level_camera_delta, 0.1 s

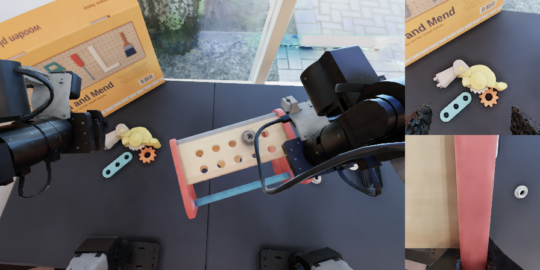R 183 396 106, 3 100 7, 96 -4 27, 13. L -238 356 176, -2 81 59, 100 2 2, 66. Camera 614, -2 92 39, 100 3 0

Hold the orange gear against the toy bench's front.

R489487537520496507487 L503504504514492502499
